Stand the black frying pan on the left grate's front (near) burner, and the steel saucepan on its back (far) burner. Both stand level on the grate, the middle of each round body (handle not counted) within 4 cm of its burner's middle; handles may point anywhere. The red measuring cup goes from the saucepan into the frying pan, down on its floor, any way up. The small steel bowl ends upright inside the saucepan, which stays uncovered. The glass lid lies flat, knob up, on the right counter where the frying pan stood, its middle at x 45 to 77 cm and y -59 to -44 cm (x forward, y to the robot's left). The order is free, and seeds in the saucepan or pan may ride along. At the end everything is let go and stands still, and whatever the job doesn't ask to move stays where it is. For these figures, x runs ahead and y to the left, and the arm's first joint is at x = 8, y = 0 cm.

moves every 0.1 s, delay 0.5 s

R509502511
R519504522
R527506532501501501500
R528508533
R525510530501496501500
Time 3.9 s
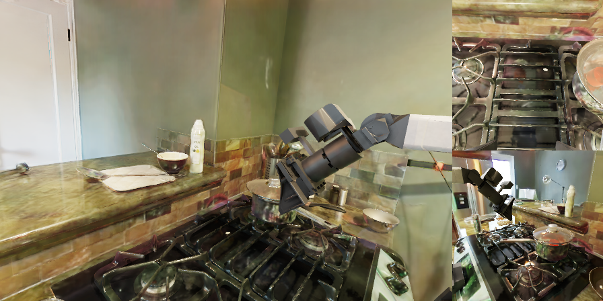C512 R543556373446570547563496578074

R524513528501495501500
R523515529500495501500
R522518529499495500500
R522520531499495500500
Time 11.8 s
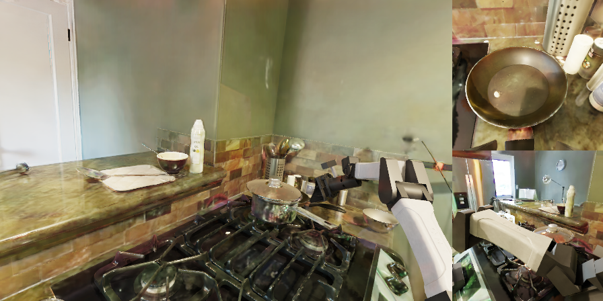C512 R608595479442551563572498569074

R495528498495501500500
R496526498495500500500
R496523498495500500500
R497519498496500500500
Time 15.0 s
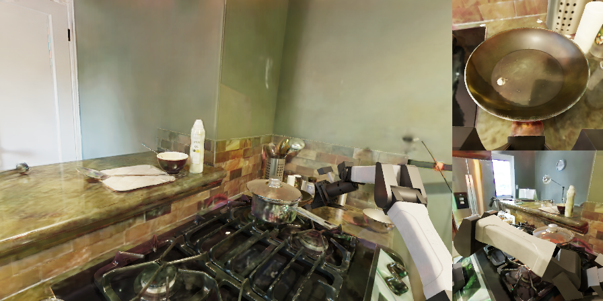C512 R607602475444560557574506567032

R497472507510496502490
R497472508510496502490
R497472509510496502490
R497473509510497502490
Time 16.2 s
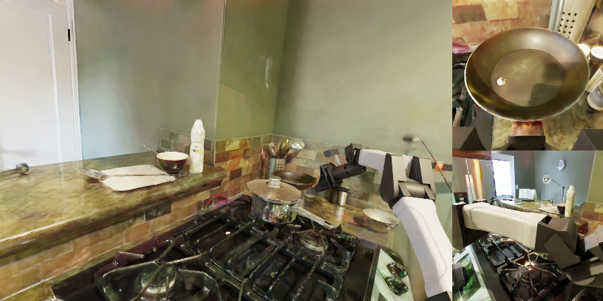C512 R608582474442554560573501569032

R501506500
R501506500
R501506500
R501505500
R501505500
R499496492
R496487485499500499490
R492472471499498499490
R488452461500497499490
R485438453502495499490
R482433448503494500490
R479442443502492500490
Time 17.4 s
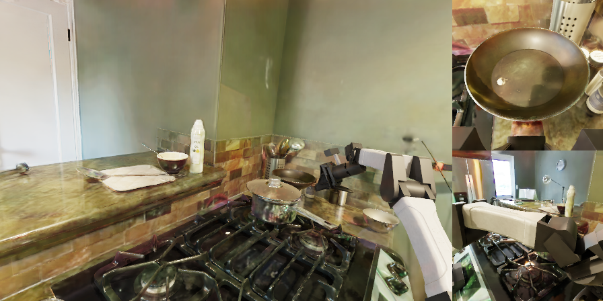C512 R607582474441554560572502569032

R477455439499491501490
R476474441495490502490
R475487444493490502490
R475495448493490502490
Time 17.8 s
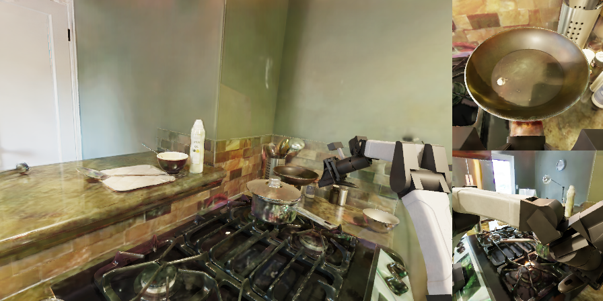C512 R606570464441555559572501570032

R474498447493490502490
R474497446494490503490
R474494446495490503490
R473495446496490503490
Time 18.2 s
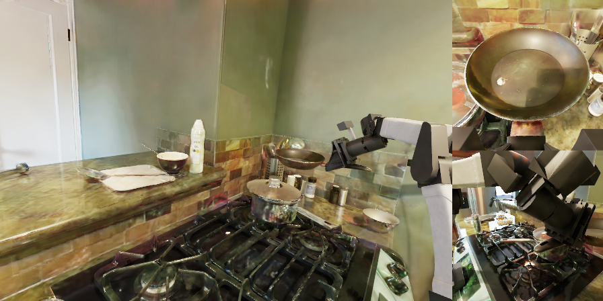C512 R602551450439551560568496573032

R472498446496490503490
R472502446495490503490
R473507446495490503490
R474511447494491503490
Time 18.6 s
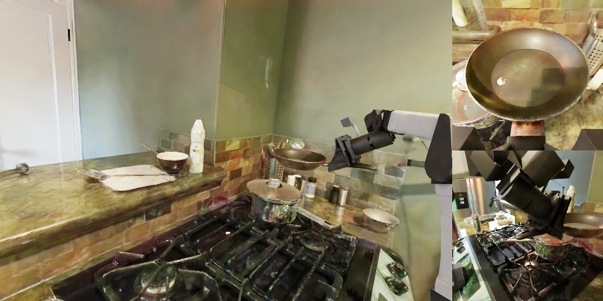C512 R598548437436553555564498577031

R474513447494491503490
R474514448495491503490
R474516449495491503490
R474517449495491503490
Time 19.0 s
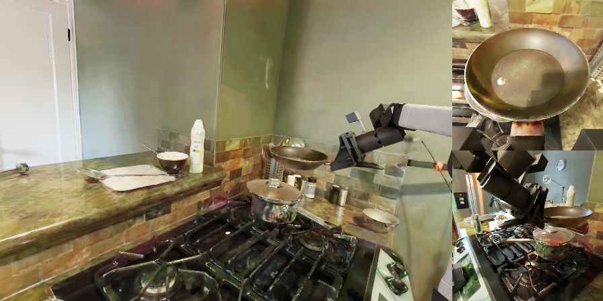C512 R592544423433553552559497580031

R474517452495491503490
R475518454495492503490
R475518455496493503490
R476519456495493503490
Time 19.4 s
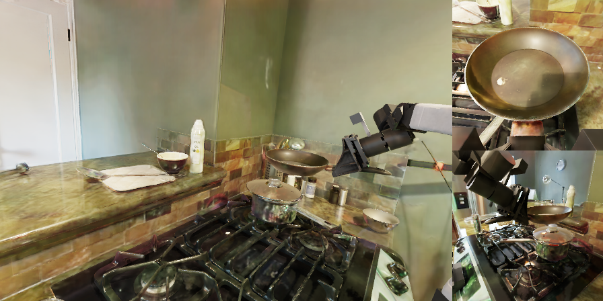C512 R587545408430553548555497583031

R477520457495494503490
R478520459495495502490
R479522460495495501490
R480523460495496500490
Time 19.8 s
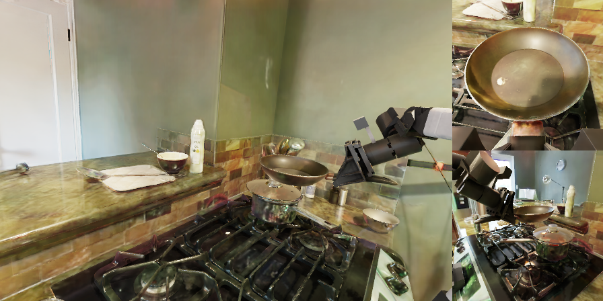C512 R580547394427553543549498587031

R481523463495497500490
R482524464494498499490
R482524465494499499490
R483524467495500498490
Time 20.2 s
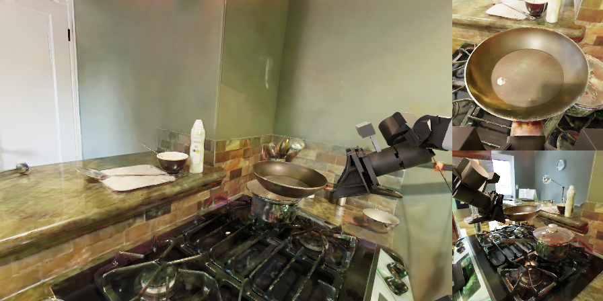C512 R573550379422550538543498590031

R483525468495501498490
R483525471496502498490
R483524474496503498490
R483524476497504498490
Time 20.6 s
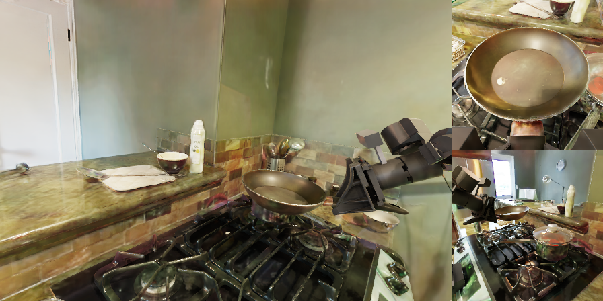C512 R566554365419549532536499593031

R482523478498506498490
R481522480499507498490
R480523483500508499490
R480523486501510500490
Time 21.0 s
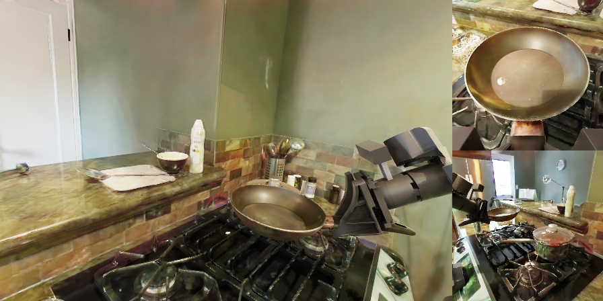C512 R560559350417550524528501596031

R479522487502511501490
R478523488503511502490
R476524489503511503490
R475527491503511503490
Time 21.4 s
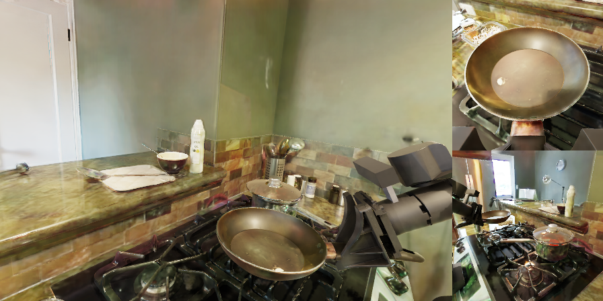C512 R555565336416553515519503598031

R478529496503511504490
R482527500503511505490
R484522504503511505490
R486512507503510505490
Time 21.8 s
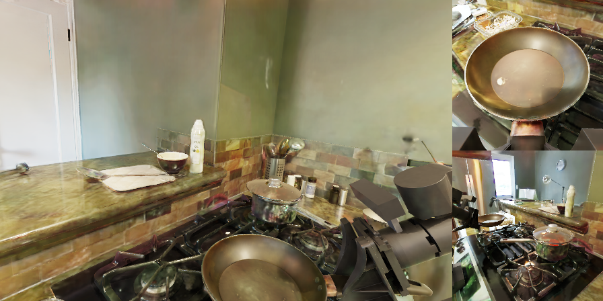C512 R550573324417555511514503599031

R488510509503509505490
R490510510504508505490
R492514510504508504490
R495515509504507502490
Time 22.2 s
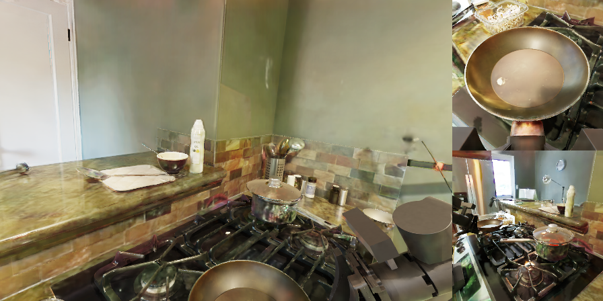C512 R547583319418556511515502599031

R495514509504507502490
R495511509504506502490
R495511509504506502490
R496512509504506502490
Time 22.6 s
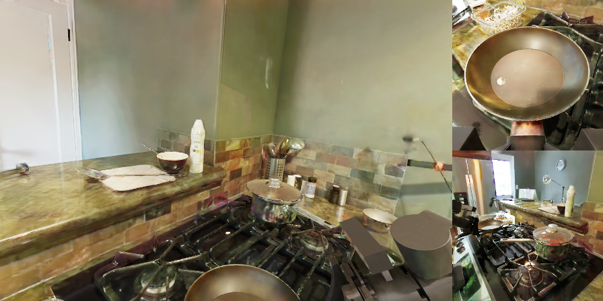C512 R545586318417554513517503598031

R496512510504506502490
R497510510504506501490
R497508510504506501490
R498507510504506500490
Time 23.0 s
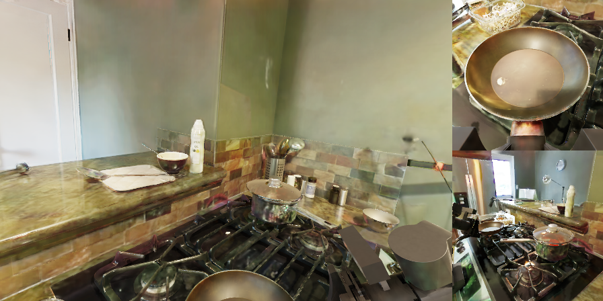C512 R544589318417554513518503598031

R499507510504506500490
R499507510504506500490
R499507510504506500490
R500507509504506500490
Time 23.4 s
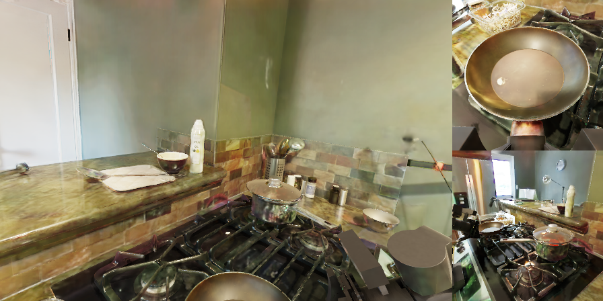C512 R544591318416553513518503598031

R501506508503505499490
R503506506503503498490
R504505504502502498490
R504505502501501497490
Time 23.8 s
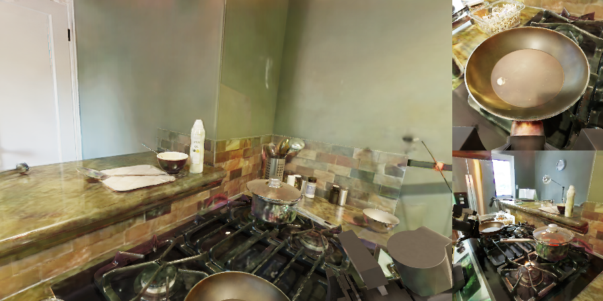C512 R543591319416552514519503598031

R504505501
R504505500
R504505500
R504505500
